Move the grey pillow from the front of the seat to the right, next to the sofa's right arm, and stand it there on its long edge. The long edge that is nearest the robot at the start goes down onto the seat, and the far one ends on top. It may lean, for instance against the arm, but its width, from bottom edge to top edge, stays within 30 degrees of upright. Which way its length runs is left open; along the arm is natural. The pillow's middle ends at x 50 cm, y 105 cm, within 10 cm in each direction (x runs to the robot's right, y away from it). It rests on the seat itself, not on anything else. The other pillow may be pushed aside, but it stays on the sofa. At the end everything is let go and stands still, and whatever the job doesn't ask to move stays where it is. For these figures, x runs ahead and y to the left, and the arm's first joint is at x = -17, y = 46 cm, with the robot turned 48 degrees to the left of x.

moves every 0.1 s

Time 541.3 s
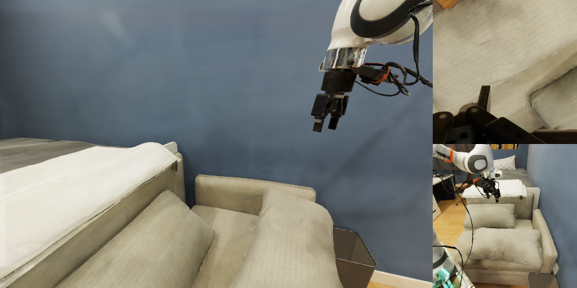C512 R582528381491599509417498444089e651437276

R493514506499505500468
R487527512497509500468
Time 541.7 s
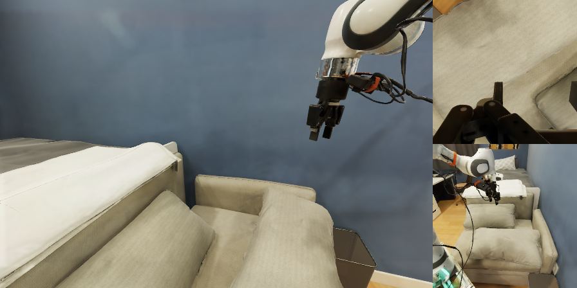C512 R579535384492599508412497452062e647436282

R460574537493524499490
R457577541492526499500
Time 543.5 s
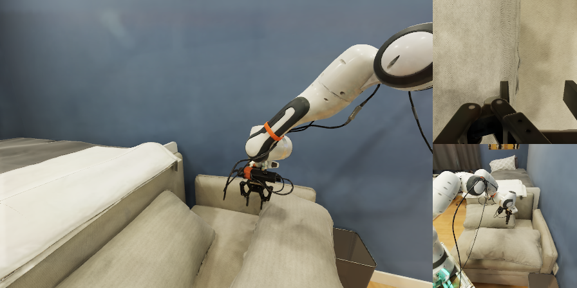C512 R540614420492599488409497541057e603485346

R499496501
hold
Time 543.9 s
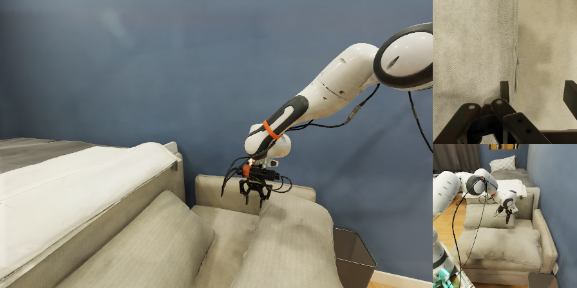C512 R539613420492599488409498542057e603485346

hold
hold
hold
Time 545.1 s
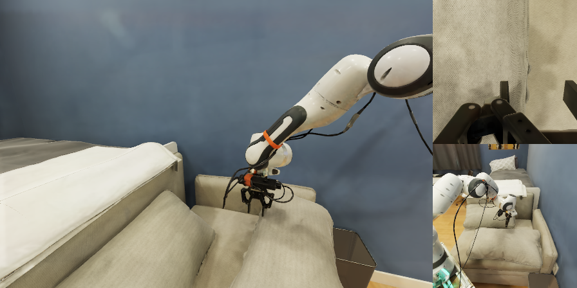C512 R542624418493599487410500543057e602490347

R498546494
R494543496
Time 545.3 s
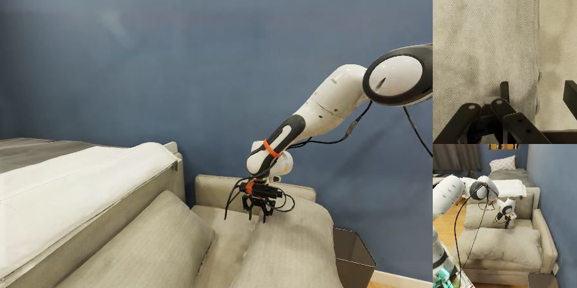C512 R543632416494599487410500544057e601494348

R491541498
R490528501502498502500
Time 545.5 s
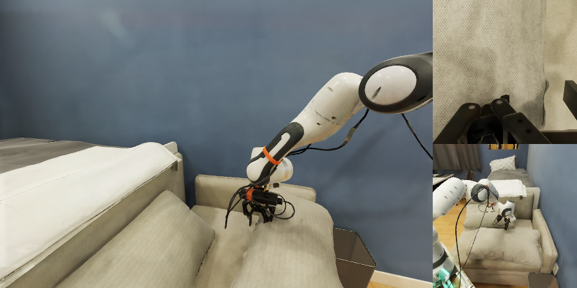C512 R542637415494599487410500543057e600497349

R491516503502498502500
R493507504
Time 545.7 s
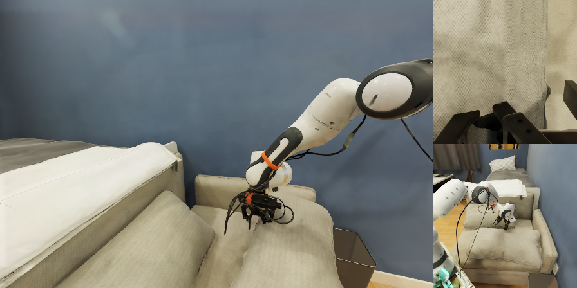C512 R542640415494599487410500543057e599500349

R494501505
R495499505
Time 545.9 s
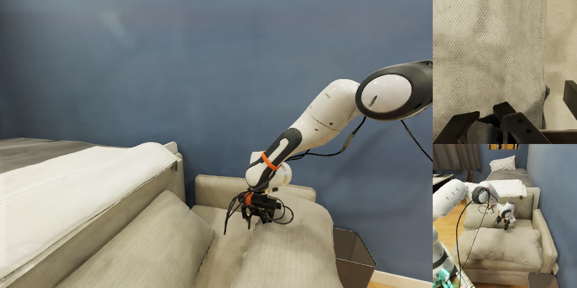C512 R541640415494599487410500543057e599500349

R495499504
R497500502
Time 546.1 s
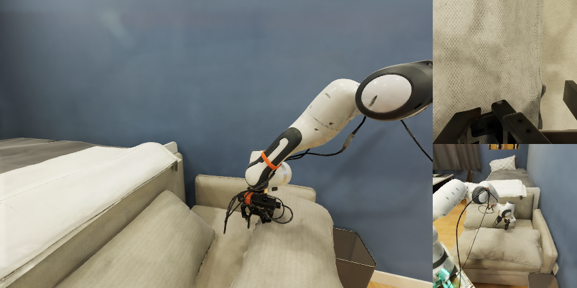C512 R541640416494599488410499543057e599500349

R498501501
R498502500
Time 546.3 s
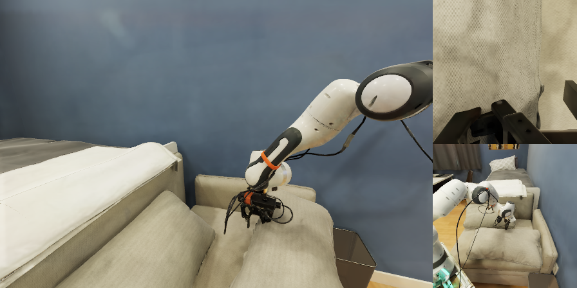C512 R541640416493599488409499542057e599500349

R499502499
hold
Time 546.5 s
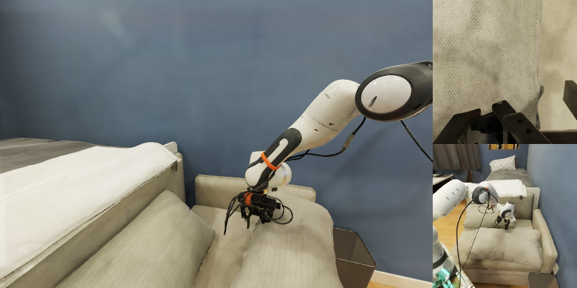C512 R540640416493599488409498542057e599501349

hold
hold
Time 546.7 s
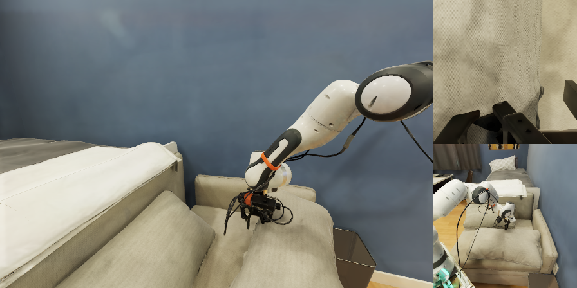C512 R540641416493599488409498542057e599501349

hold
hold
R501500500500500501460
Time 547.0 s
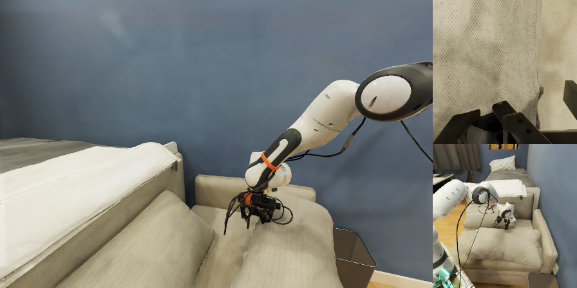C512 R540641416493599488409498542057e599501349

R503500499501500502460
R504500498501500503460
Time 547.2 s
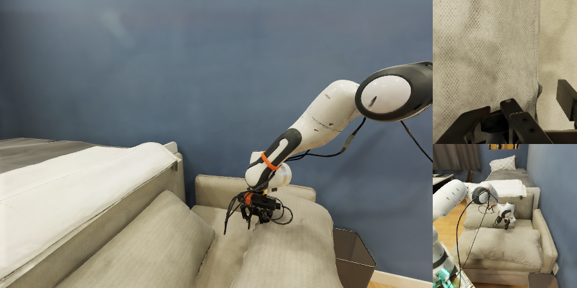C512 R540641417492599489409497542040e599501350

R505500497501500504460
R504498495501500505466
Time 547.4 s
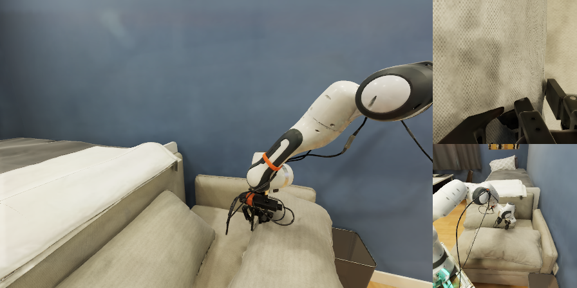C512 R541641417490599490409495542022e600501350

R503496493501500505476
R503495492501501503481
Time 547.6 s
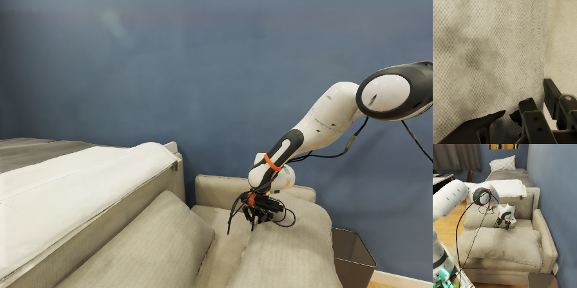C512 R541642418487599491409492541018e601501351

R504494491500501501482
R505493490499501499483
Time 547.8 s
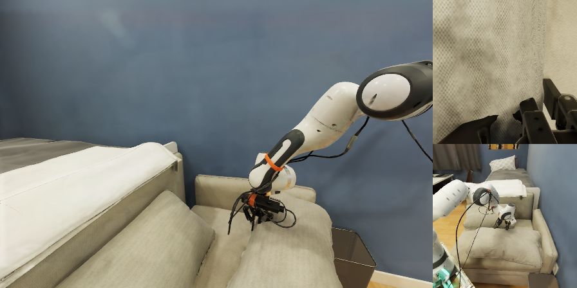C512 R541642418486599492409490541017e602501351

R505493490499501499483
R505493490499501499483
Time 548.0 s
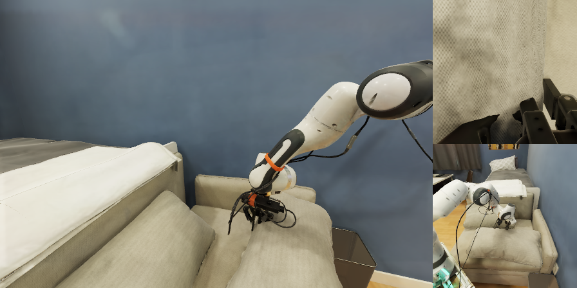C512 R541642418485599492409490541017e602500351

R504493490
R504494490
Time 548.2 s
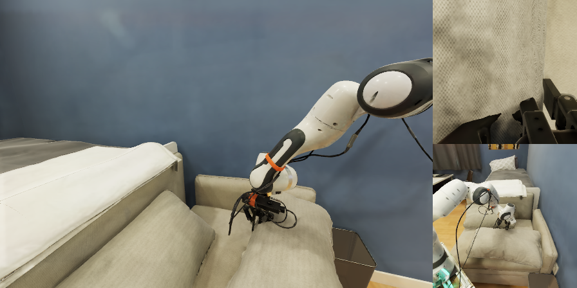C512 R541642417485599493410489541017e602499351

R503495491
R503495492
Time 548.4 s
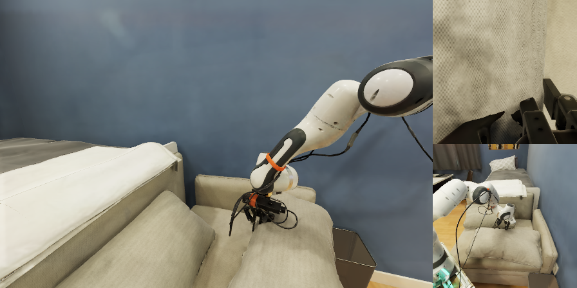C512 R541641416485599492410490541017e602499351

R502496495
R502496498
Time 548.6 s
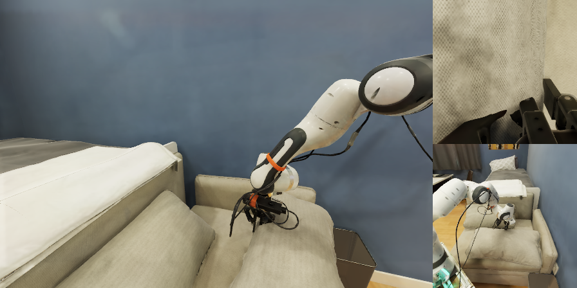C512 R542641415486599492409490541017e602498351

R501496501
R501496502
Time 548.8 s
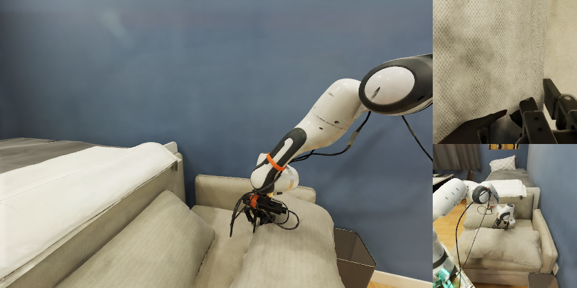C512 R542641415486599491409491541017e602498351

R500496503
R500496504
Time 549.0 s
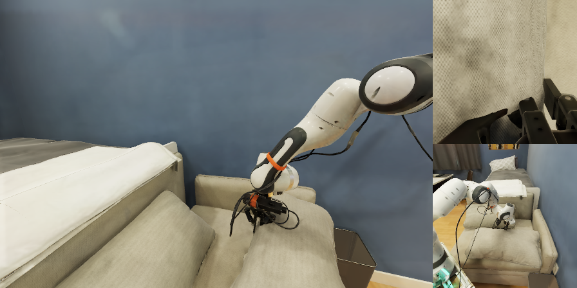C512 R542641414486599491409491542018e602498351

R500496504
R499497504
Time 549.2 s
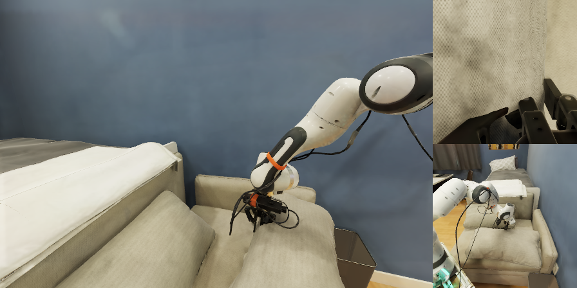C512 R542641414486599490410492542018e602497351

R498498504
R498499503
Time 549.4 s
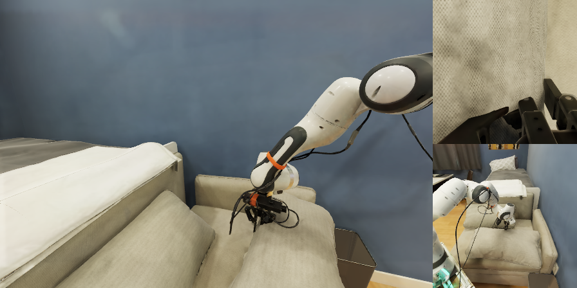C512 R542641415486599490410492543018e602497350

R498499503
R497499503
R493485498505499509490
R488471493509499519490
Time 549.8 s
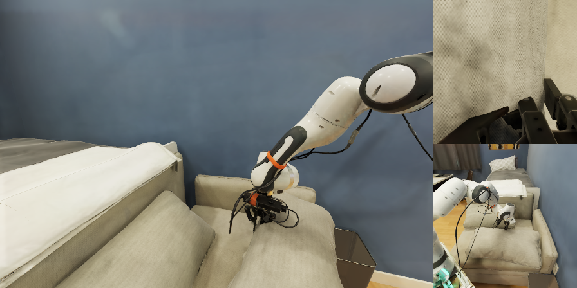C512 R541639415484598492410489543018e603496351

R484451482513498526490
R485435473514497530490
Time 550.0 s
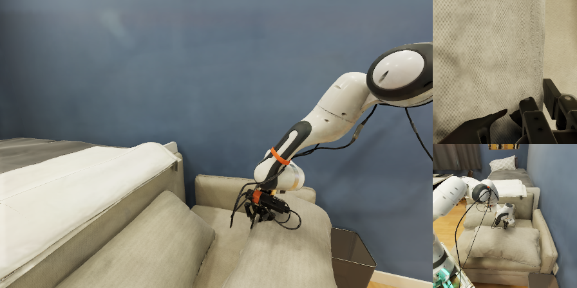C512 R539636414475597495412479542017e606493351

R488421464515493532490
R487413460516491534490
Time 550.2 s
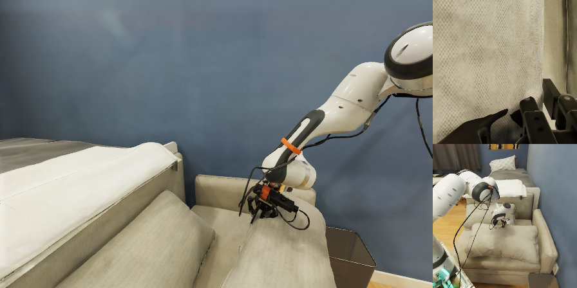C512 R537624407457590499416460536017e620484354

R486414460515484534490
R490417462513477532490
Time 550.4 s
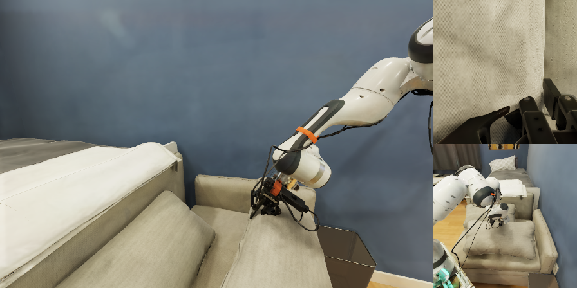C512 R534612399443582497420446527018e636481357

R497425472510470528490
R500430482509465526490
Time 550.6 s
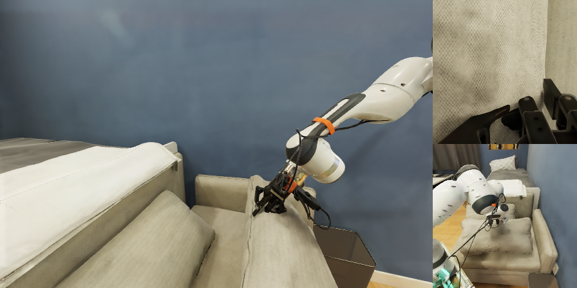C512 R535604390435575487424436512018e650481357

R505434493507461523490
R507435501506459522490
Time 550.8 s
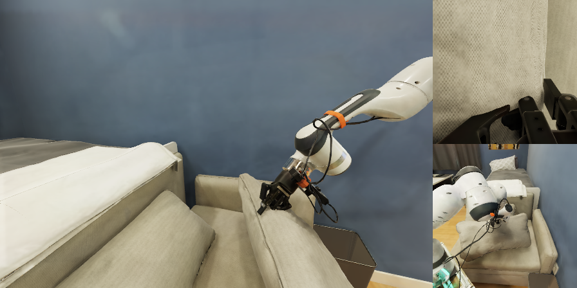C512 R539598384434569470429430495018e660481357

R511437507504459520490
R512439512502459519490
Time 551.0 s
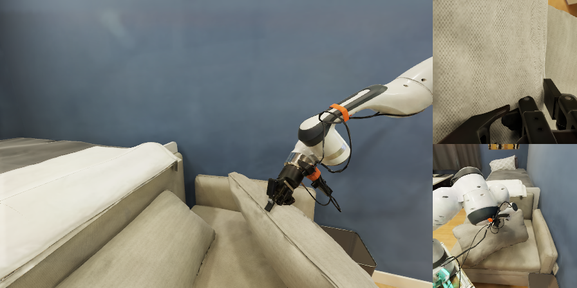C512 R544592380439564453436425480018e664482356

R515443516501459518490
R518446517499459517490
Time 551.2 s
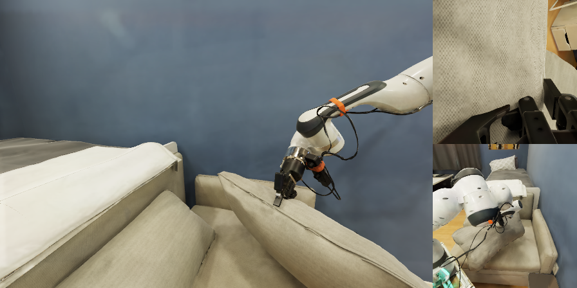C512 R551585377450560437447422468018e665483356

R521451519498459516490
R522456519497459515490
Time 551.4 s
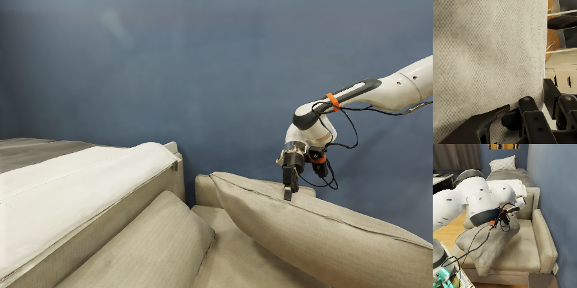C512 R558579376466556425459419459018e662485358

R523462519497459513490
R524467518496459512490
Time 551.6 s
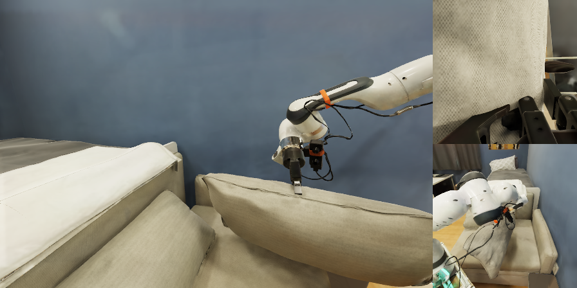C512 R566574375484553417472417453018e657487360

R525472517495459511490
R527475516495458511490
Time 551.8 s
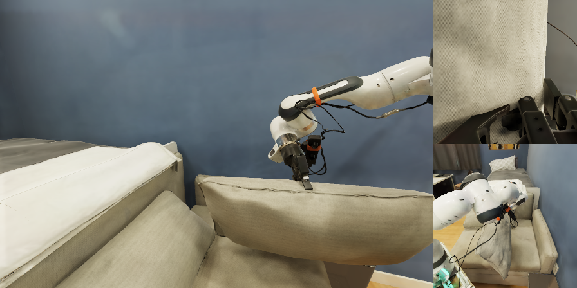C512 R571571374500551414481415450018e652489361

R525479515494458510490
R524482514493457509490
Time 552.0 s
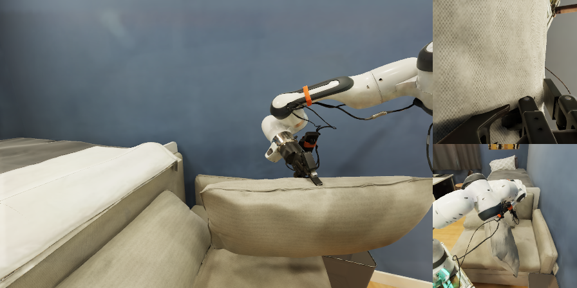C512 R580567374526547416497413451018e643491362

R519484514493456508490
R515486514492454507490
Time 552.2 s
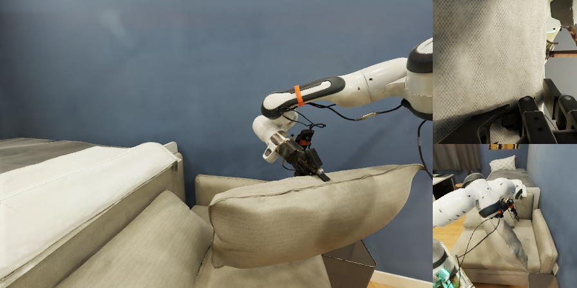C512 R586564375547544423509411455018e635492362

R506487516492453506490
R500488518491452505490
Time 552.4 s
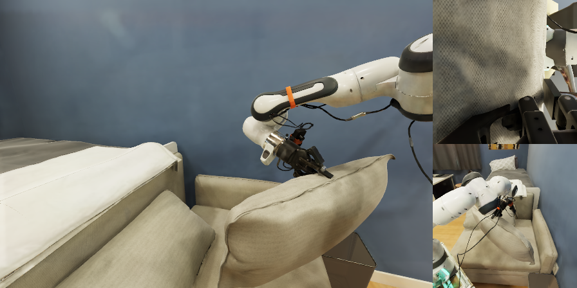C512 R588562376565541436519410461017e628492360

R491489524492451504490
R486488528492450503490
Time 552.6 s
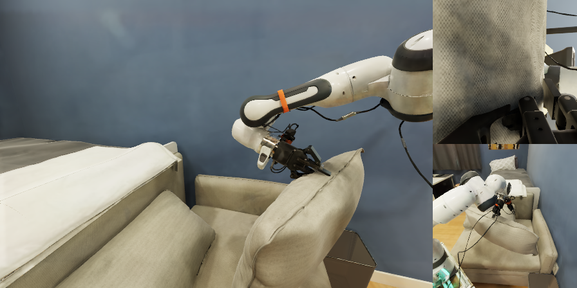C512 R588561379580538454527408470017e621492358

R483489536492450501490
R482489541493450500490
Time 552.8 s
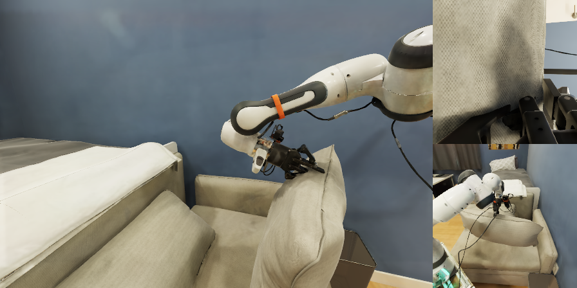C512 R584560383590536475532407479017e615491355

R483490551493450499490
R484491559494450498490
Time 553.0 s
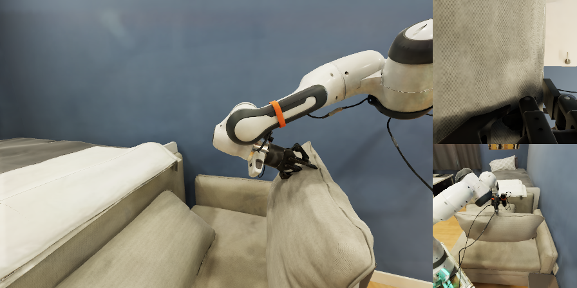C512 R582559388594534491533407487017e611490353

R483495569494451498490
R482497576495451498490
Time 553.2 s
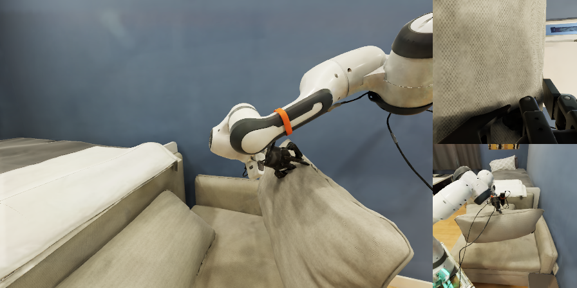C512 R579559398593533518534406497017e611487352

R480498582496451497490
R478497586496452496490
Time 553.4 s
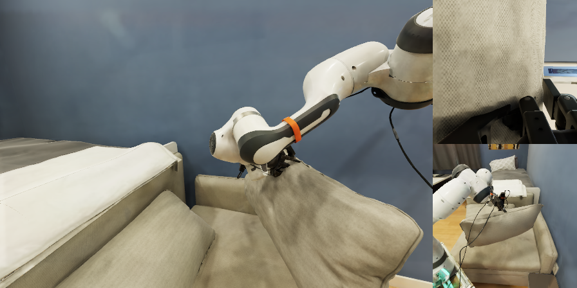C512 R576560410587532538532406504016e612484351

R473497589497453495490
R468495591497454494490
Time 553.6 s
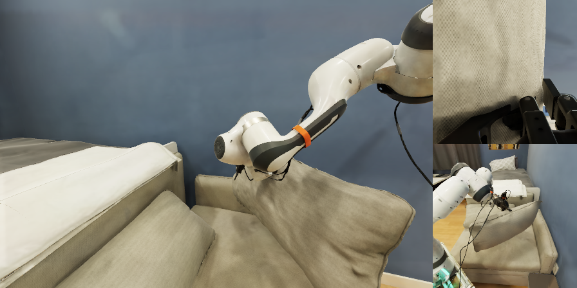C512 R573561422578530555530405510016e615482351

R461496592498455494490
R454496592499455494490
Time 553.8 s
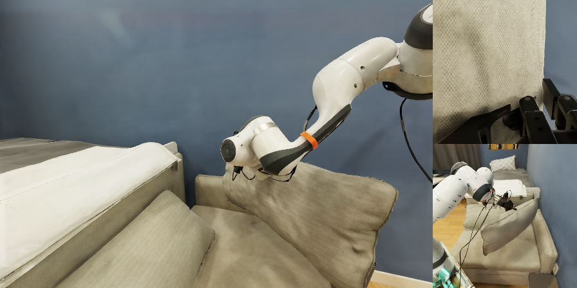C512 R569562436566528569525404515016e618480352

R448500592500456494490
R444504591501458494490
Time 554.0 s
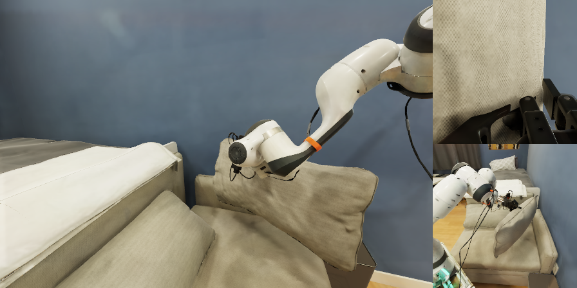C512 R564564449552526581520404518016e620480353

R444514586502461494490
R445524582502465494490
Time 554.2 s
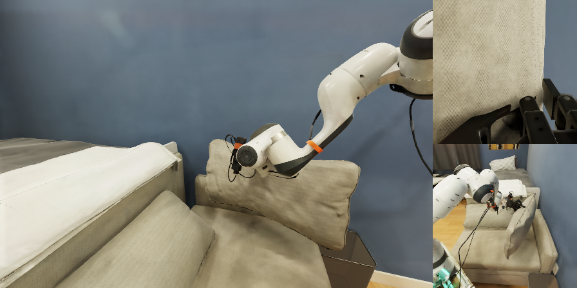C512 R559565462538523590515403519016e621483354

R449540573501470495490
R452554564500475496490
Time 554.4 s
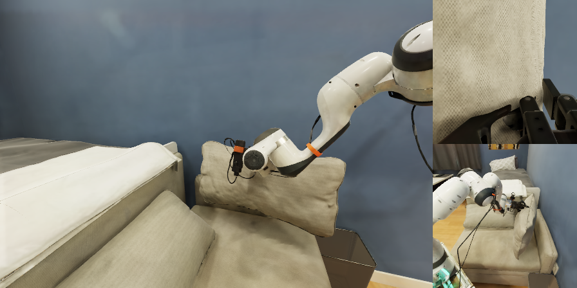C512 R555570472526522594512403519016e621488356

R459545543500482496490
R465531526499488497490
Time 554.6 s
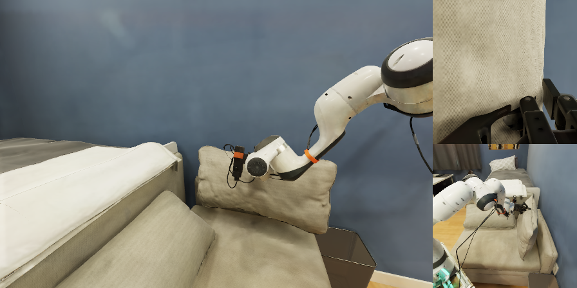C512 R553577478521521595510402520016e620494359

R469515513499491497490
R471502508499492497490
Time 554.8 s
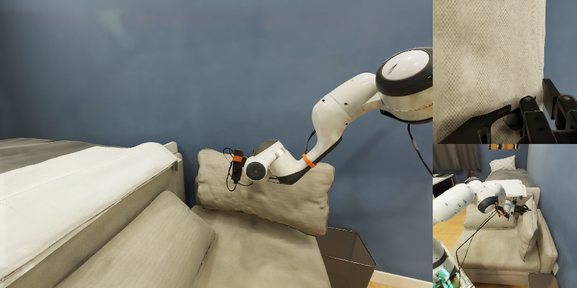C512 R552581479521522595509402520016e619498359

R473496507500491498490
R476496507500492498490
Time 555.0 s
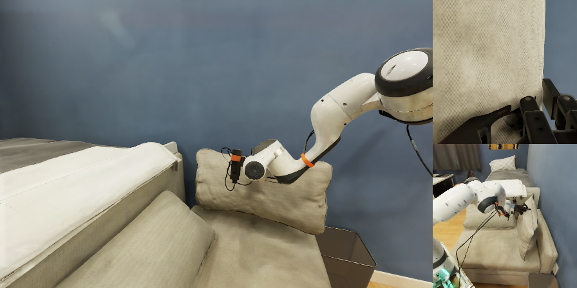C512 R550580479519521596509402520016e618498359

R482500506499493498490
R489504503499496499490
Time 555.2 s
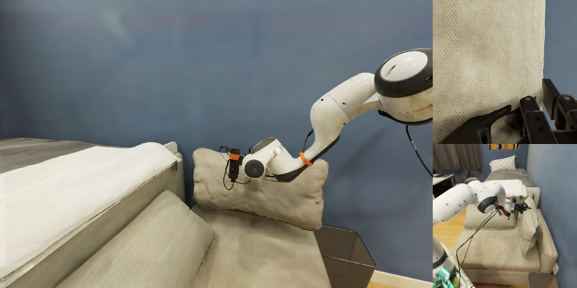C512 R546578481515521597507402520016e618499359

R495507501
R499507500
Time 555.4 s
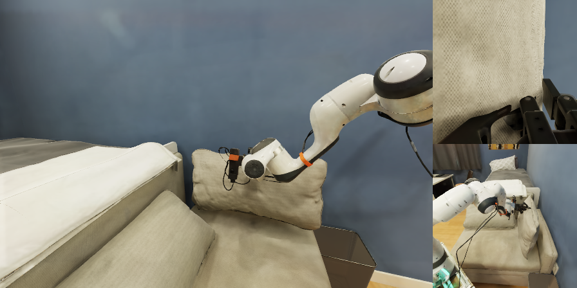C512 R546579481514521597506402520016e617499359

R500505499
hold
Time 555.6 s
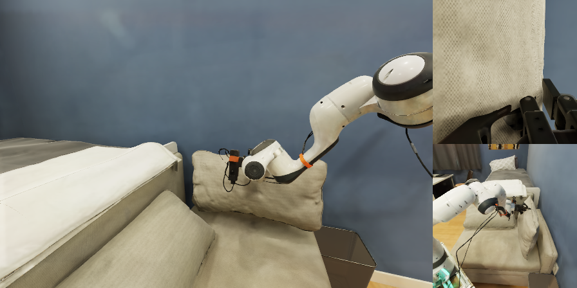C512 R546580481514522597506402521016e617500359

R499497500
R499495500
